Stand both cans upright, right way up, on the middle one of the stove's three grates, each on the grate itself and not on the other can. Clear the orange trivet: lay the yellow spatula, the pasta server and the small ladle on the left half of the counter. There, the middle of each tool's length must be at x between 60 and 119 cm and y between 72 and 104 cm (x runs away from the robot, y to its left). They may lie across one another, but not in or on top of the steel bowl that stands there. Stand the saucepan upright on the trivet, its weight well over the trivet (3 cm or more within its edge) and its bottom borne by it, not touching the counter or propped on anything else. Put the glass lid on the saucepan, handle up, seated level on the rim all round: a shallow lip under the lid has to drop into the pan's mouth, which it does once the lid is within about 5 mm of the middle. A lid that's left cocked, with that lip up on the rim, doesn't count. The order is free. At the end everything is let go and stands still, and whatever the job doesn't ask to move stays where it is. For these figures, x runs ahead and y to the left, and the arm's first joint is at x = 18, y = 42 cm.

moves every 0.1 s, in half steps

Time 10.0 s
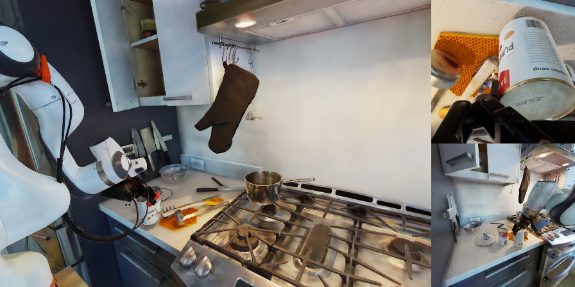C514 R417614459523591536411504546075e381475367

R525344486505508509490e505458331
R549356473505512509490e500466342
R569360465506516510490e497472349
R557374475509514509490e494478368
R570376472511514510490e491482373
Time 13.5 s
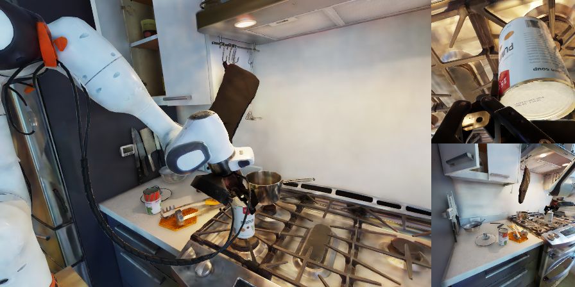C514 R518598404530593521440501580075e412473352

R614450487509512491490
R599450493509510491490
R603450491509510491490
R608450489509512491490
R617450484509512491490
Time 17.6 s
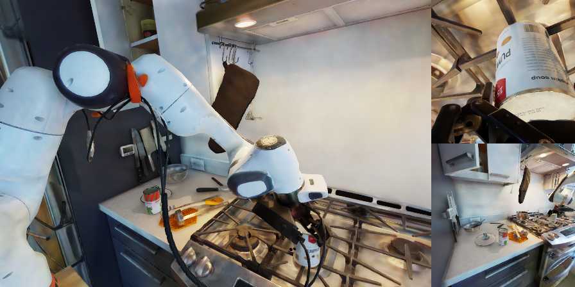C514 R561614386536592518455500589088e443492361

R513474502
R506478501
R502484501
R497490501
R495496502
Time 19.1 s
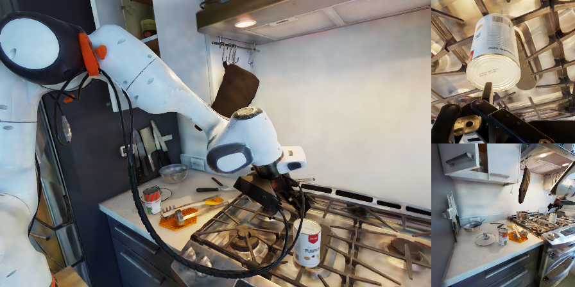C514 R548595393537590522450499587088e427480356

R400506540496492503500
R404504542496492498500
R407504543496492498500
R406504545497492496500
R408502546497492496500
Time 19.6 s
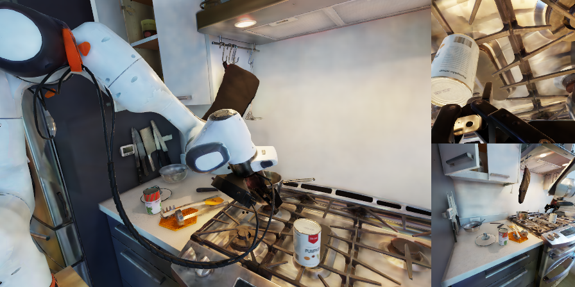C514 R532596403534591524445499583088e419476356

R408502546499492497500
R408502546499492497500
R410502547499492497500
R410502547499492497500
R410504547499492497500
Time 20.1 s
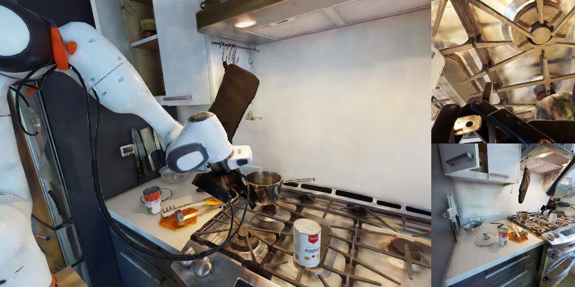C514 R516597413532591526439499579088e412474354

R410504547499490497500
R412504548499490497500
R412504548499492497500
R413502549499492497500
R413502549500492496500
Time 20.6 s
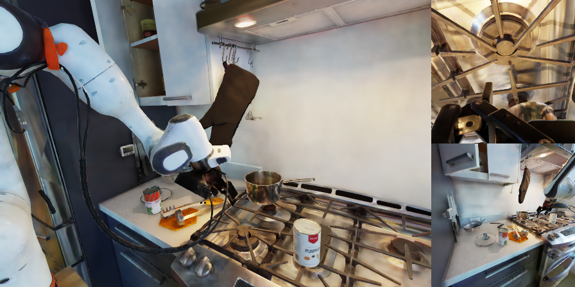C514 R500599423530591527434500575088e407472353

R413502549502492496500
R411504550502492496500
R411504550501490498500
R413504551501490498500
R414504551501490498500
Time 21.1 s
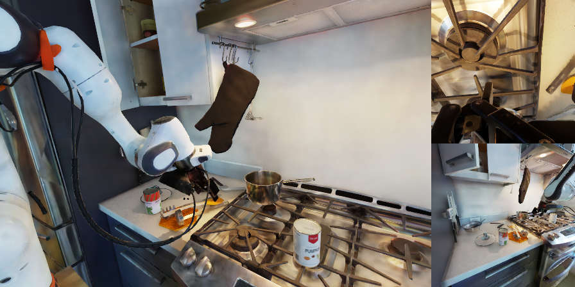C514 R484600433529591529428500570088e403471353

R414504551503492499500
R414504551503492499500
R414504551503492499500
R414504553501492498500
R414504551503492499500
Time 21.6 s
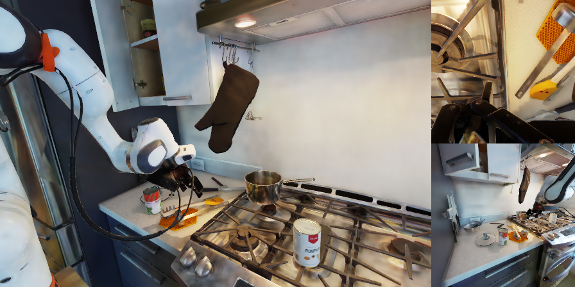C514 R468601444527591531424500565088e401471354

R415504550503492499500
R421504548503492499500
R421506548502492496500
R422506550503492499500
R425506552503492499500
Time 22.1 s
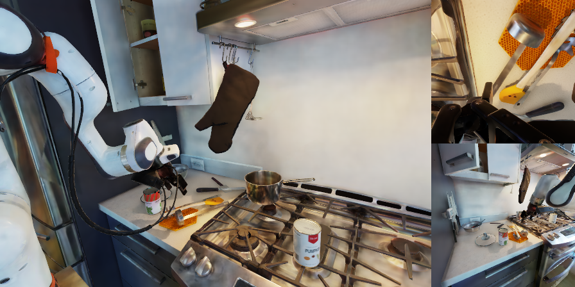C514 R452602453525591533420501559088e399471355

R425506557503492499500
R425508561503490499500
R426510564502492501500
R426514564499492502500
R425516566499492502500
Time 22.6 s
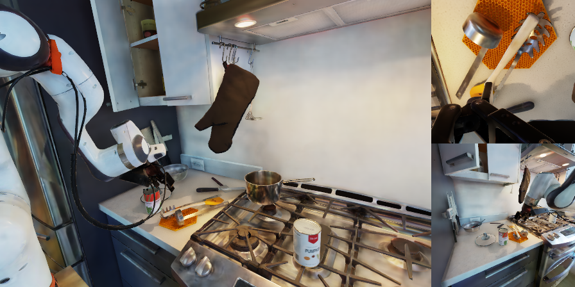C514 R437602462523590536416500554088e398472358

R422518568497492501500
R419518569497492501500
R419518569497492501500
R424518567497492501500
R445516553497494501500
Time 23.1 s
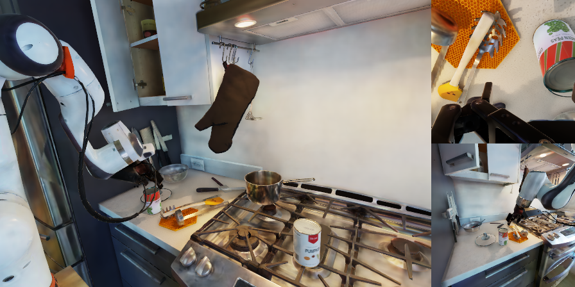C514 R422603472521590538412500548088e399473362

R455516547497496501500
R460516540497496501500
R464516538
R465516534498496499500
R469514531
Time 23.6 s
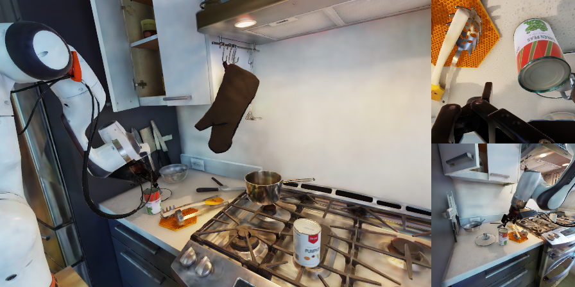C514 R415604477519591538411500545088e400475366

R475514528
R479512525
R480512523498500499500
R480512523
R480512522498498499500
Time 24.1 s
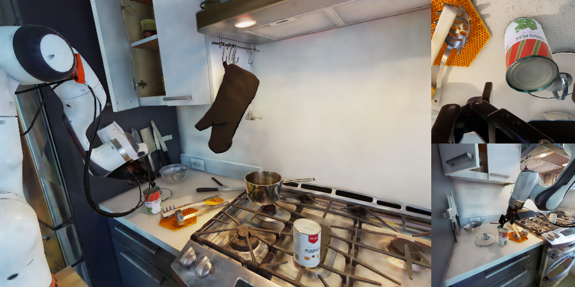C514 R411604480518591538410499544088e401475368

R484512519
R490512515
R494512513
R495512511
R495512511
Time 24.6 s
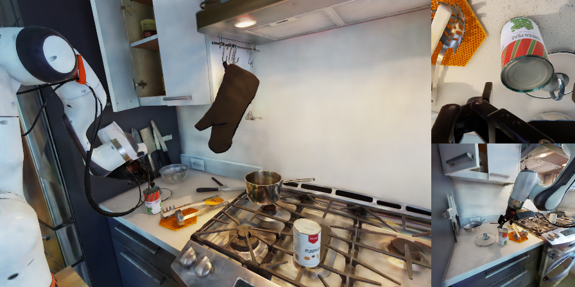C514 R410605481518591538410499543088e401476369

R495512511
R496510509
R498506508
R502504505
R504502502
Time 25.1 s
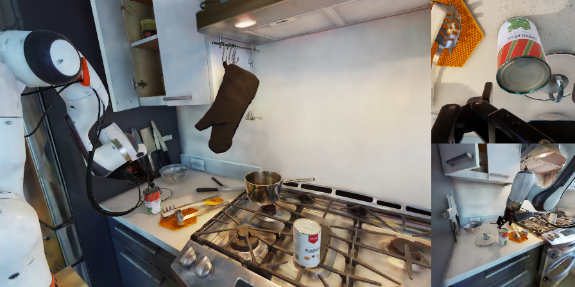C514 R409606482518591538410500543088e402477370

hold
hold
hold
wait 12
R505520507
R508542515
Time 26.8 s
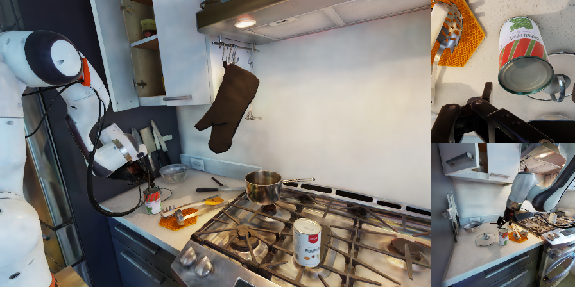C514 R410607482519591538410501544088e403477371

R507542517
R505554527
R504554533
R503554535
R501550534
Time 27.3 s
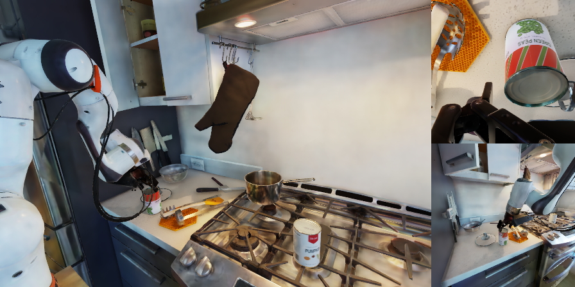C514 R413614483521590537410503544088e406480376

R497546532
R496538531502498505500
R495534529502498505500
R496532527
R495532524
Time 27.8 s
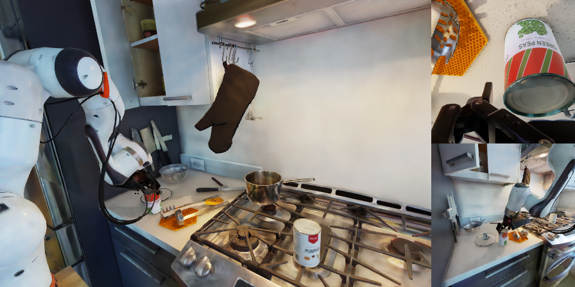C514 R414619486521591537410503544088e408483381

R495530524502498505500
R494526521502498505500
R493520519502498505500
R492516516502498505500
R490514515502498505500
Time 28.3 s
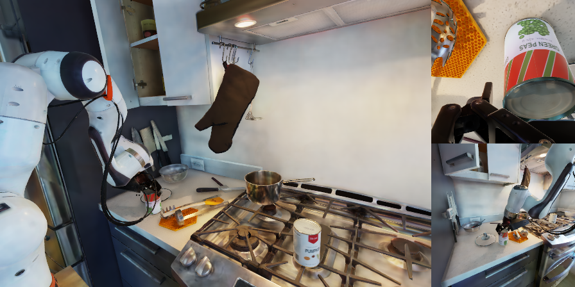C514 R414621487521591537410503544088e409485383

R491512513502498505500
R491512513502498505500
R494512513
R496510509
R497506505
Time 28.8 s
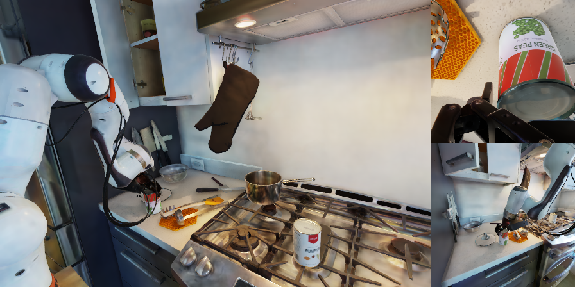C514 R413622488519591538410500544088e410486384

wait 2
R501496498
R501496498
R501496498
R501496498
R501496498
R501496498
R501496498
R501496498
R501496498
R501496498
R501496498
R502498496
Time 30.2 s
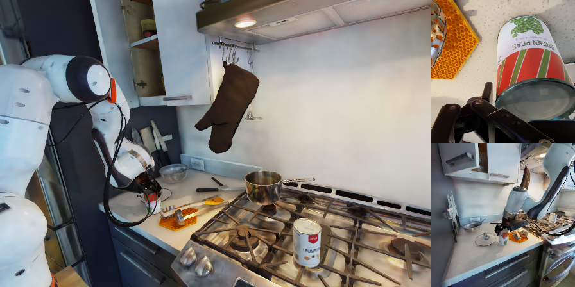C514 R413622489518591538410500544088e410486385

R500498496
R500500496
R500500496
R500502496
R500502496500500500460
R500502496500500500460
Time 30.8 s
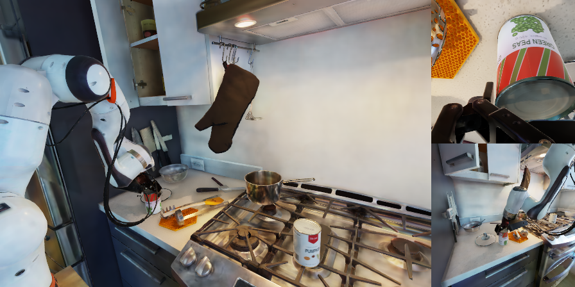C514 R413622489518591538410500544082e410486385

R500502496500500500460
R500500496500500500460
R499500497500500500460
R499500497500500500460
R499500497500500500460
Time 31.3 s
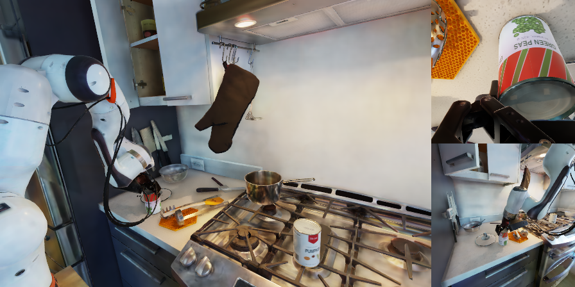C514 R413622489518591538410500544076e410486384

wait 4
R500494500
R500486500
R504442496
R510398494
R537374476501504498490
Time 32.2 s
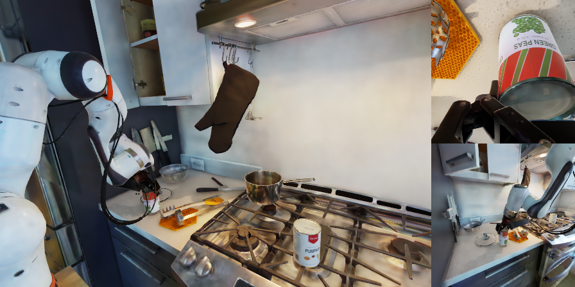C514 R413617488517591537411498545076e408483381

R566366452502508496490
R583388432499510493490
R585414422497510492490
R580432424496510494490
R573444429498508495490
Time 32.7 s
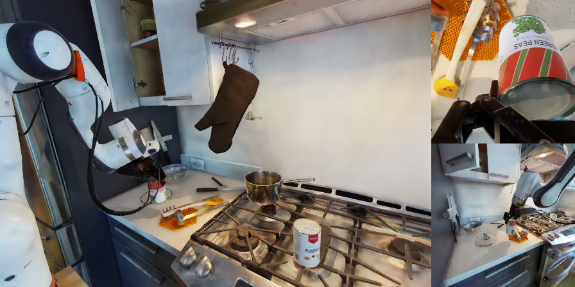C514 R426602477520591536414499552076e401474365

R570450434500508496490
R570452439502508496490
R574458441502506496490
R578462442504506497490
R579464443504506497490
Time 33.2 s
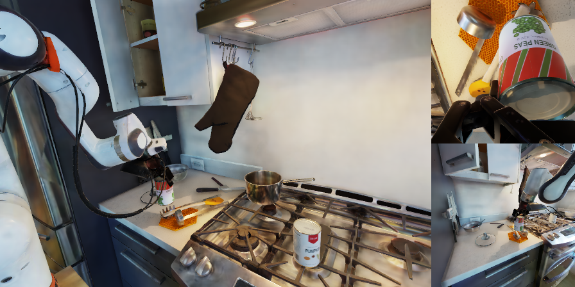C514 R439597464523592533418500558076e396471356

R581470444504508496490
R581472444504508496490
R580476446504506496490
R581478444504506497490
R583478445504506497490
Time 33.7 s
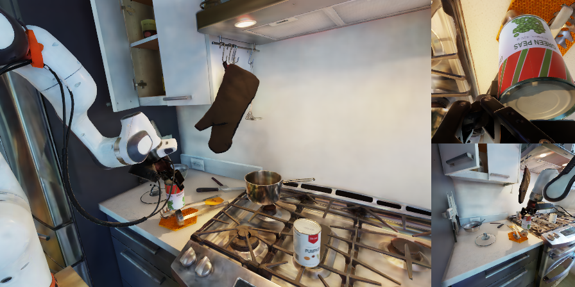C514 R453597451525592531423500564076e394470351

R582478447504506497490
R579478448504506497490
R578478450504506497490
R578478451504506496490
R578480451504506496490
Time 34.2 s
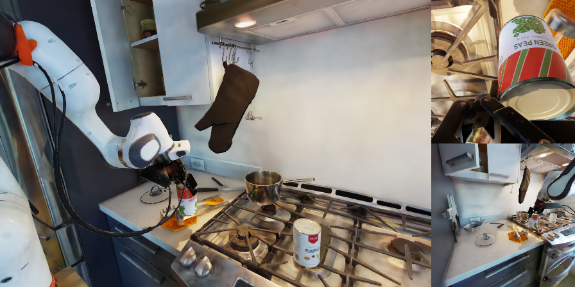C514 R468596439528592529428500569076e395470348

R578480451502506496490
R581480449502506496490
R584480448502506496490
R585480446502508496490
R585482446502508496490
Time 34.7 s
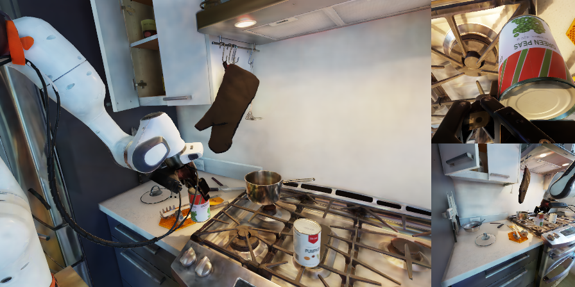C514 R481596427530592527433500574076e397470346

R586482447502506496490
R591482447502506496490
R593484448502506496490
R597484452502506496490
R600484456502506496490
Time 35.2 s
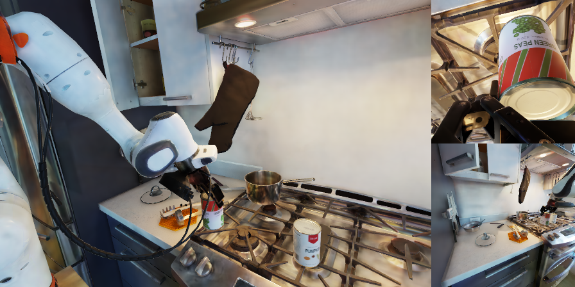C514 R493595414532591526438499578076e399470344

R604486457502506496490
R586490475
R586492475499504497490
R589492473499504497490
R598492464499504497490
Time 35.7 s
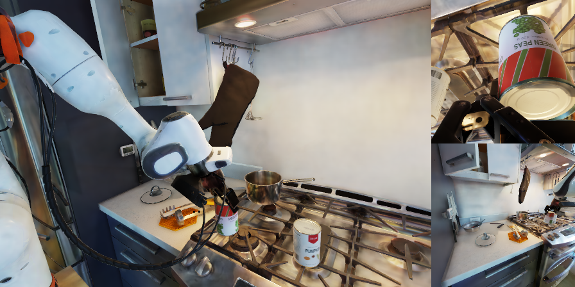C514 R505595404534591525443499582076e403470345

R585492473
R588492470498502499490
R590492466498504499490
R599492457498506499490
R585492468
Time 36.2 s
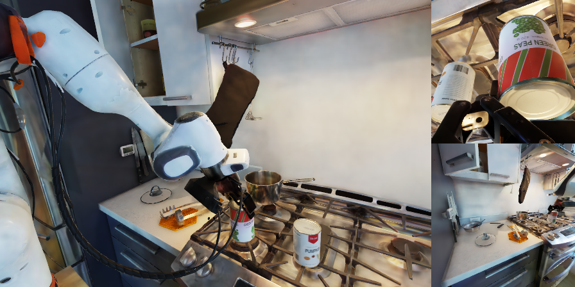C514 R516595395536590522447500585076e407471347

R588492466499502502490
R591494465499502502490
R601492458499504502490
R587492469
R589498468500502500490
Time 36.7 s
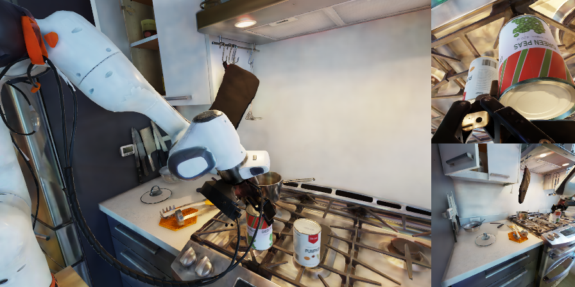C514 R528595386537591520452500588076e413473350

R593502466500502500490
R600506460500504500490
R586504471
R578526478501500498490
R566542488503500495490
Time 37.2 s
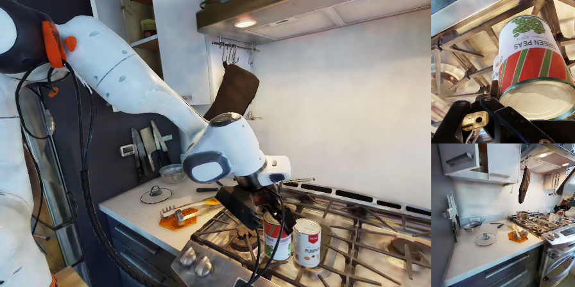C514 R538597378538591518456501590076e420476353

R562552493504498496490
R559548498504498493490
R548542502501498494490
R539534506
R531526509499496497490
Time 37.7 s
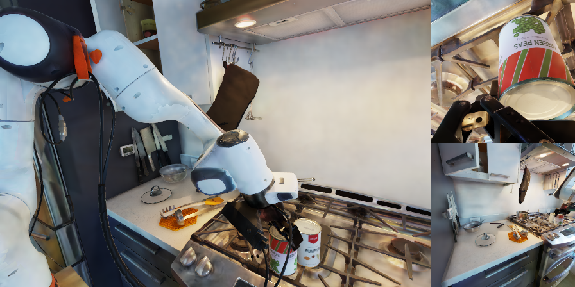C514 R540607375538591518457500591076e427480356

R528516511
R526510511
R524508510
R522508509
R519510507502496496490
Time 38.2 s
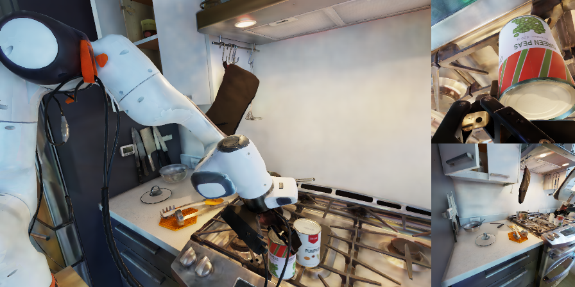C514 R540610376537591518457500590076e428481357

R517512506
R519508507
R519504507
R521500506
R521498506
R521498506
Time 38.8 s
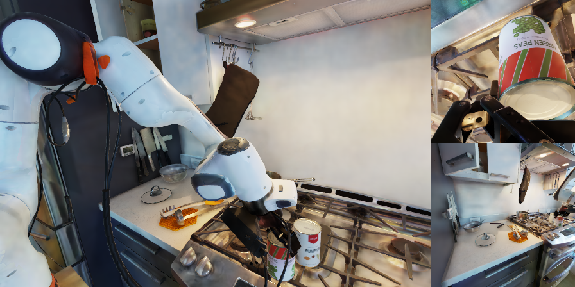C514 R539611376537591518457500590076e429481357

R521498506
R521498506
R520500505
R515500505
R509500504
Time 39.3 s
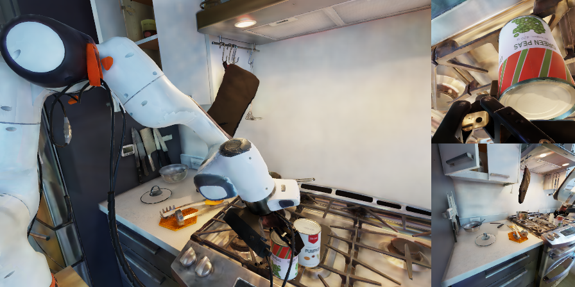C514 R542611376538591519456500590076e430482356

R504500502
hold
hold
hold
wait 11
R496500500499500502514
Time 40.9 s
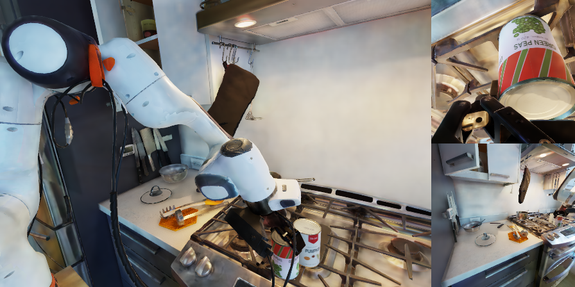C514 R542611377538590519456500590076e431482357

R496500500499500502513
R496500500499500502513
R496500500499500502507
R494506499
R491512500
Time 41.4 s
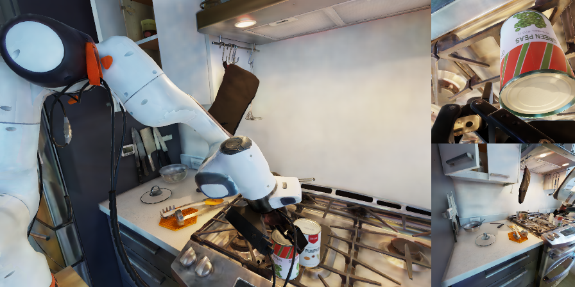C514 R543609376539590519456501590088e430482356

R491514500
R493512501
R496510500
R498508499
R500506500
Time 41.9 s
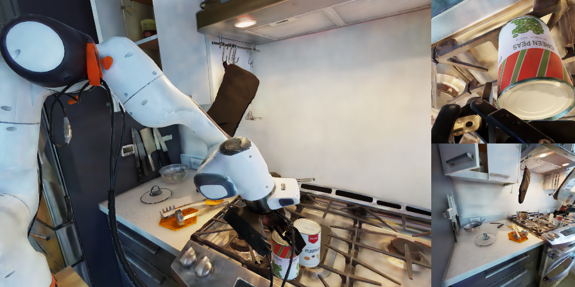C514 R542610376538591518456501590088e429481356

R487466494
R475426488
R447404507
R418394531
R403422557505498503492
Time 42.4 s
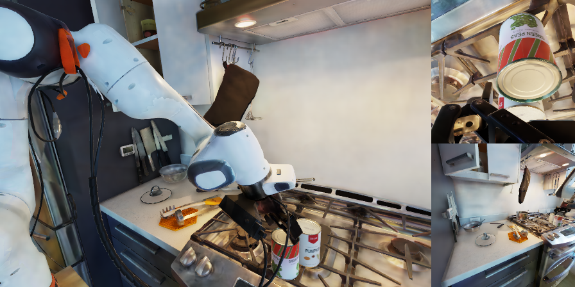C514 R538600377538591516456503590088e422477354

R398454570505498503492
R404480573504498504494
R414494569503498504496
R423500569
R431498571501498498500
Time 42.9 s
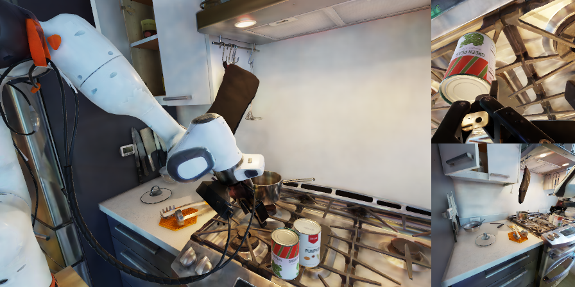C514 R521599391534593517454500589076e412473350

R436500575502498496496
R437500578
R439502579504498497500
R440504580504498497495
R444504582504498497495
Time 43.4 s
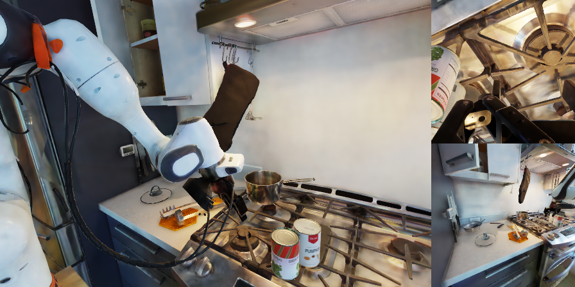C514 R509602404532593516453501588070e410473351

R446506583504498497495
R448508583504498497495
R449512586504498497495
R450514587
R451518590503498499495
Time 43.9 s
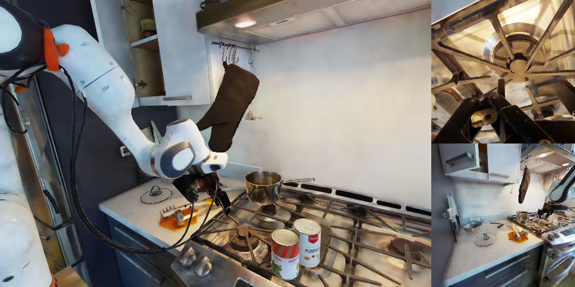C514 R498605418531594515453501588062e409473354

R455520591504496500495
R459520596
R464520600
R467522604503498499500
R467522604
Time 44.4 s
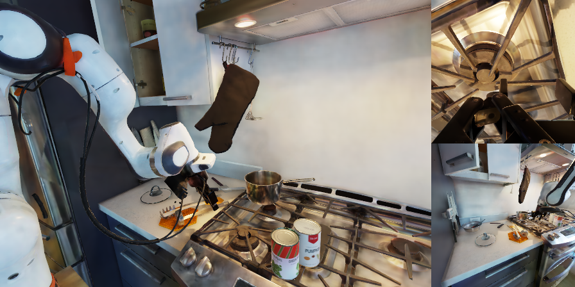C514 R488609433530594516452501587058e410474360

R466522606502496501491
R467524604500496500491
R467524604499496502493
R467524604
R468524605
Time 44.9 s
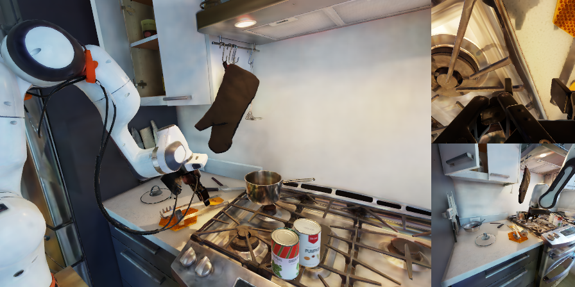C514 R479613449529594517450500587049e411478368

R468524605499498502500
R467524607499498502491
R467524607499498502491
R469524603499498502493
R479518583
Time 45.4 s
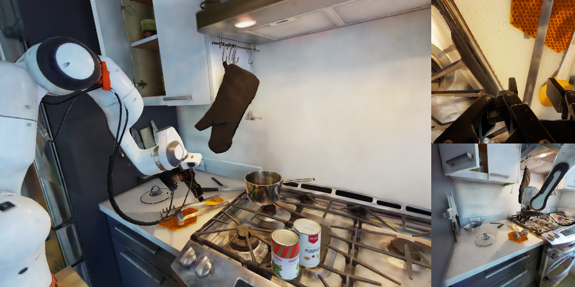C514 R472617464528595517449500586040e412482377

R483516574499500502496
R486514564499500502495
R486512560
R485510557
R486508551
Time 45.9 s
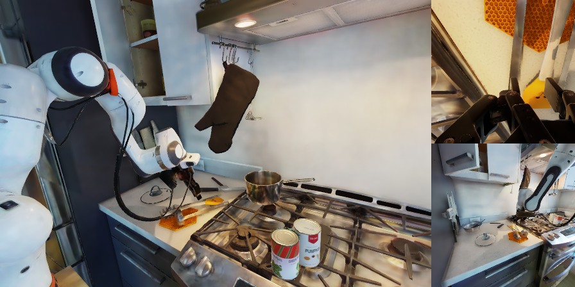C514 R470620472528595516448501586035e412486383

R488508547500500504500
R488506543
R489506541
R488506539
R486506538
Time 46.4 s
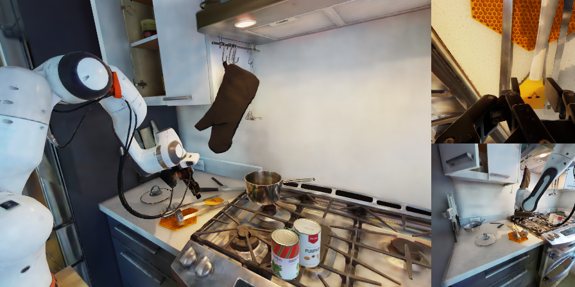C514 R469621476528595516448501585035e413487385

R489504532
R489502528
R490502524
R491500522
R489500522
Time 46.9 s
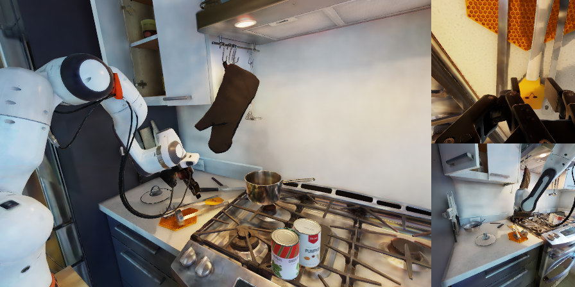C514 R468621478528595516448501585035e413488386

R489500522
R491500518
R496502512
R500502504
hold
